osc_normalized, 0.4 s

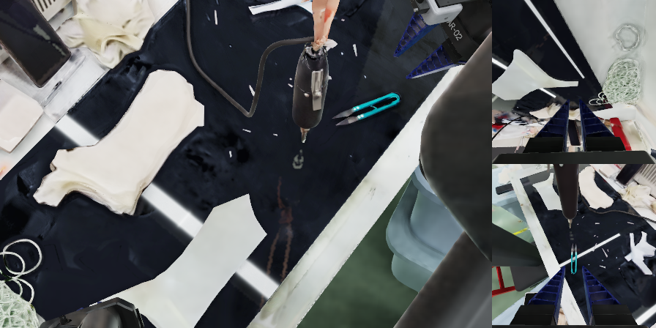R 251 -313 119, 30 57 -77, 88 -47 0, 36. L 372 198 61, 34 -22 -91, 53 85 0, 21. Camera 129 190 943, 23 -29 -93, -78 -62 0

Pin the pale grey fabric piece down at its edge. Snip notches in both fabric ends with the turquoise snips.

[0.000, 0.000, 0.000, 0.000, 0.000, 0.000, 0.30, -0.063, -0.021, 0.262, -0.001, -0.004, -0.001, 0.56]
